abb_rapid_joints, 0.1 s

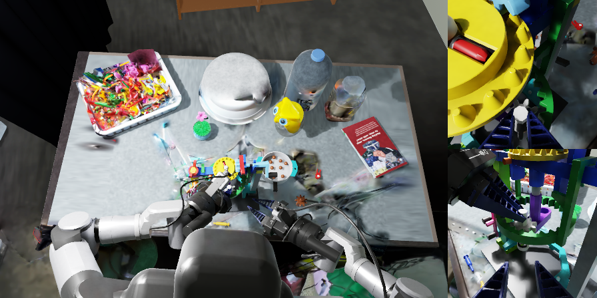R joints -16 -64 54 -98 -8 -26 -59, 348 -113 184, 50 83 -22, 86 -52 1, 29. L joints -44 41 -66 -116 6 54 34, 398 -31 188, 61 -50 -61, -63 -78 1, 15. Camera 39 -12 1326, 40 0 -91, 5 -100 2
T_ROB_R: MoveAbsJ [-16.3,-64.0,54.2,-98.1,-8.3,-25.8,-58.7], vmax, fine, tool0;
T_ROB_R: g_MoveTo 29.1;
T_ROB_L: MoveAbsJ [-44.2,41.2,-66.4,-116.1,6.1,53.6,33.5], vmax, fine, tool0;
T_ROB_L: g_MoveTo 14.6;

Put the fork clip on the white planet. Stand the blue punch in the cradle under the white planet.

T_ROB_R: MoveAbsJ [-15.4,-64.4,52.8,-98.3,-9.5,-24.5,-58.6], vmax, fine, tool0;
T_ROB_R: g_MoveTo 29.0;
T_ROB_L: MoveAbsJ [-44.2,41.2,-66.5,-116.1,6.1,53.5,33.4], vmax, fine, tool0;
T_ROB_L: g_MoveTo 27.6;
